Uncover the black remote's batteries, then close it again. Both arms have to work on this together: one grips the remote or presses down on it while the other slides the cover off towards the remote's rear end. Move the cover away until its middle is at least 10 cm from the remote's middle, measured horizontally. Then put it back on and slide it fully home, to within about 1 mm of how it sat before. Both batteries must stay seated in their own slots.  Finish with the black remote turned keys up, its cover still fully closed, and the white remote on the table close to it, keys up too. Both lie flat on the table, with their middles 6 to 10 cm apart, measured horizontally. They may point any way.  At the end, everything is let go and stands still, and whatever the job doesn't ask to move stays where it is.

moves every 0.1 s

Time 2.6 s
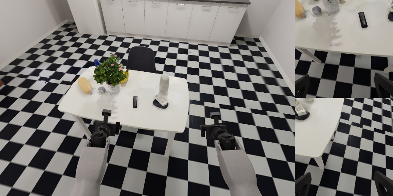C549 R590681358508564577599487501089e580650208 L446679363497563578599513494089e447650211 E500549

R492501498 L503501494499505501500 B500500498 E502499
R482503496499498501500 L506506486497510502500
R464505493497496502500 L507509473496520505500
R451506490496495502500 L507514462494528508500
R442507488496495503500 L508516453493535510500e413473478
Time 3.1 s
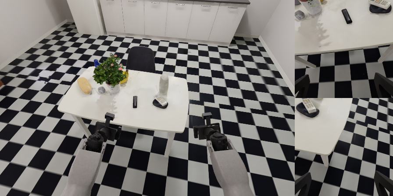C549 R576682356503566575599488507089e576651207 L451680356514565575594515470089e434647207 E500549

R440509487496495503500 L513517447492541511500e405464484
R441509487496495502495 L517517441491546512500e401456491
R441508487496495502495 L518518438491549513500e403452498
R465504492498497502500 L513517444491542512500e419456500
R465504493498497502500 L513519439490545512494e421453506
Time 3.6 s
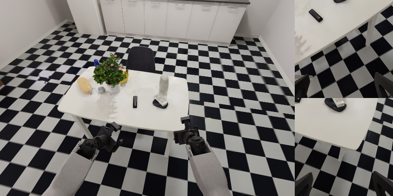C549 R550686351495571571598492516085e566651205 L459683343536571560571521432088e409637206 E500549

R480504495 L508517449492536510494e438461506
R467505493497497502500 L508517446492539511500e441459512
R449507490496495503500 L509516445492542512500e448460519
R438508487496494503500e483499501 L510513446492544512500e456463525
R436508487496494503495e483499502 L509511450493543511500e467470528
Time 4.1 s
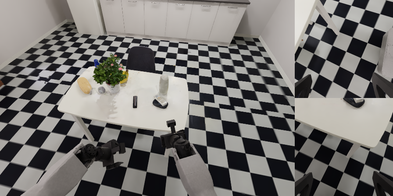C549 R529689346488574566597495523084e560650205 L467691317551583520512516402083e390624212 E500549

R443508489496495502495 L507508459495538510500
R469504496497498501495e492499505 L502502483498519506495e491490515
R487500499e505501505 L500498499500504501495e498497505
R477503496499498501500 L506503484498514503500
R485504497e503500505 L506508479497514503500e499498507
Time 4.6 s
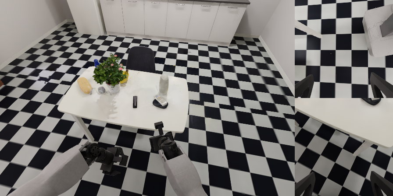C549 R515691344486576563596496526078e558650207 L469693306547589498475511404078e385619219 E500549

R486503497e507501505 L504505489498506501500e499499503
R472503494498497502500 L504502489498513503500
R484503498e501500507 L505505483497513503500e500499508
R489502499e507501508 L504502494499505501500e500499503
R474502495498497502500 L504503487499511502500
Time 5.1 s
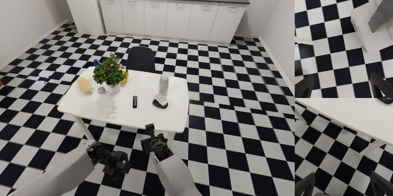C549 R504692341481578560595500531078e559650210 L471694301542590487458507410078e385619223 E500549

R484503498e501500508 L505505483498512503500e502501505
R471505495498497501500 L510507476496518504500
R475502495498497501500e499500509 L506503486498512502500e504502507
R482503497 L508502490499510501500
R483501498499498501500 L506502490498509501500
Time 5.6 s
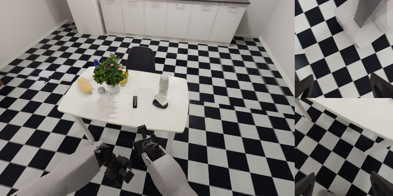C549 R494693339479579557594501534078e558650213 L473696292532591475438500422078e387620227 E500549

R489501499 L504503490498507501500
R494501500 L505502496
R496500500 L502502498
R497500499 L501502498
R497499499 L501502498
R497500499 L501502498
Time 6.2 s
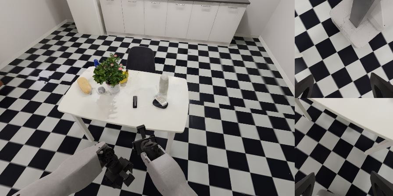C549 R493694340479579557594501534078e558650214 L474696291531591472434499425078e387620227 E500549

R497500499 L501501498
hold
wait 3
B504503498
B508506497
B512508496
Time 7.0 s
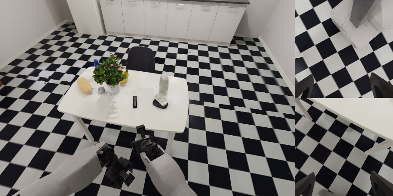C548 R489692344479579557594501534078e553649218 L470695295531591472434500425078e383619233 E500549

B515510495
B516511495
B517511495
B517512495
B517511495
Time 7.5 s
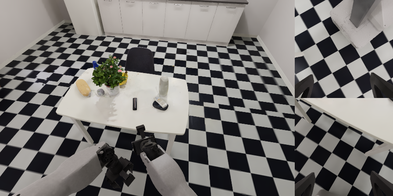C549 R488698340478579557594501535078e553655215 L470701292531591473434500424078e383625228 E500549

B516512494
B516511494
B516511495
B516511495
B516511495
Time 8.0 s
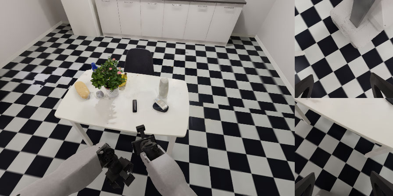C549 R493699340478579557594501535078e559655215 L475701291531591473435500424078e389625227 E500549

B516512495
B516512494
B517512494
B517512495
B517511495
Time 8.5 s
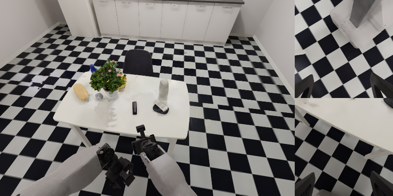C549 R489700340478579557594501534078e554656214 L470703291531591473434500425078e384626227 E500549

B516511495
B516511495
B516511494
B516511494
B516512495
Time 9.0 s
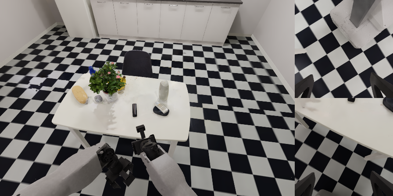C549 R489700336478579557594501535078e554656211 L471703287531591473435500424078e385626223 E500549

B516512495
B516512495
B516511495
B516511494
B516511494
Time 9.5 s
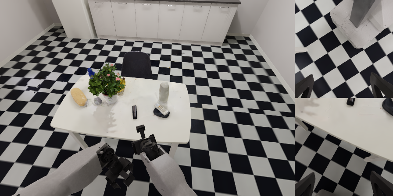C549 R495697341478579557594501535078e561653216 L477699293531591473435500424078e391623228 E500549

B517511495
B517512495
B517512495
B516512495
B516511495
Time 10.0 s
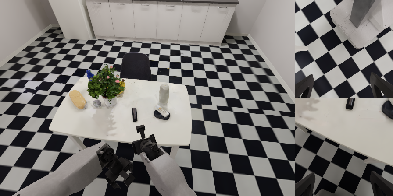C549 R491697340478579557594501534078e555653214 L472700291531591473434500425078e385623228 E500549

B516511494
B516511494
B516511495
B516512495
B516512495
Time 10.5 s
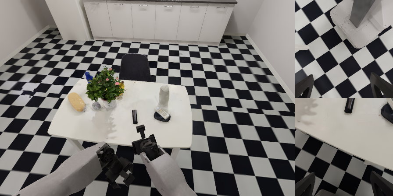C549 R492696341478579557594501535078e558652216 L474699292531591473435500424078e388622228 E500549

B516512495
B517511495
B517511494
B517511494
B516511494
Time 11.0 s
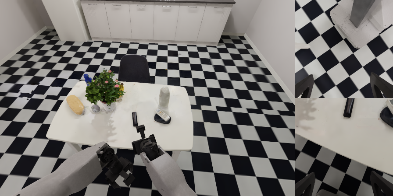C549 R488695336478579557594501535078e554652211 L470698287531591473435500424078e384621223 E500549

B516512495
B516512495
B516512495
B516512495
B516511495
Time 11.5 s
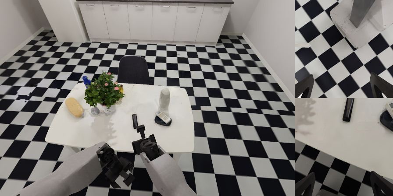C549 R493695339478579557594501534078e557651213 L474698290531591473434500425078e387621227 E500549

B516511495
B516511495
B516511494
B516512494
B516512495
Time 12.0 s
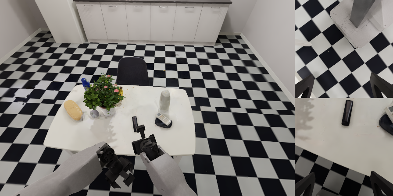C548 R492697341479579557594501533078e555653215 L473700292531591472434500425078e386623230 E500549

B516512495
B516511495
B516511495
B516511495
B516511494
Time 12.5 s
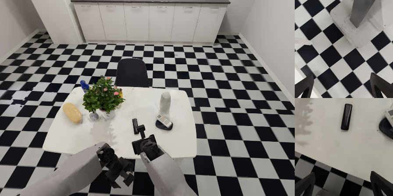C549 R493697339479579557594501534078e557654213 L474700290531591472434500425078e387624227 E500549

B517512494
B517512495
B517512495
B516512495
B516511495
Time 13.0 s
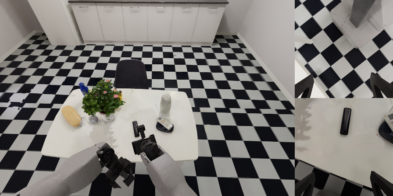C549 R491697339478579557594501535078e556653214 L473699291531591473435500424078e387623227 E500549

B516511494
B516511494
B516511495
B516512495
B516512495
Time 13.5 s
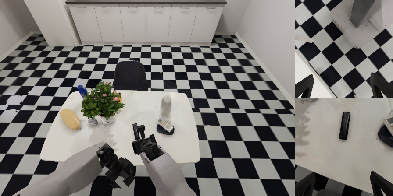C549 R490697341478579557594501535078e555653216 L471700292531591473435500424078e385623229 E500549

B516512495
B516512494
B516511494
B516511495
B516511495
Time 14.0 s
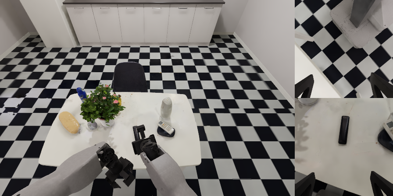C549 R491697342478579557594501535078e556653217 L473700293531591473435500424078e386623229 E500549

B516511495
B516512495
B516512495
B516512495
B516512494
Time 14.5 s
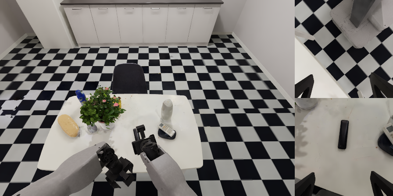C549 R489697340479579557594501534078e553653214 L470700291531591472434500425078e384623228 E500549

B516511494
B516511495
B517511495
B517512495
B517512495
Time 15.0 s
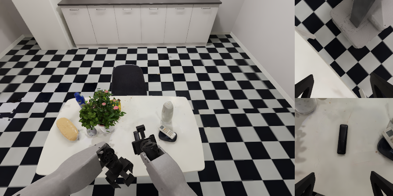C549 R491696342478579557593501536078e557653218 L473699293531591473435500424078e387623229 E500549

B516512494
B516512494
B516511495
B516511495
B516511495
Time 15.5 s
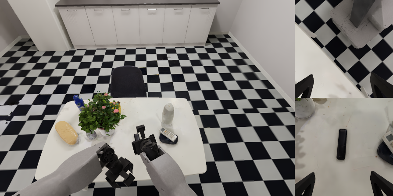C549 R491698340478579557594501535078e557655214 L473701291531591473435500424078e387625226 E500549

B516512495
B516512495
B516512494
B516512494
B516511495
